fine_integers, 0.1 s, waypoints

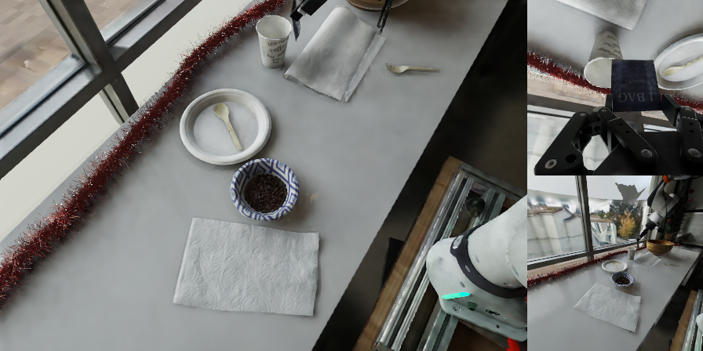R 567 -256 216, 49 23 -84, -40 92 1, 64. Camera 260 346 735, 25 -37 -90, -84 -55 0
56740,-25564,21553,-5230,25323,1714,6437

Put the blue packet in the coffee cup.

60589,-27025,21292,-6653,23711,2407,6367
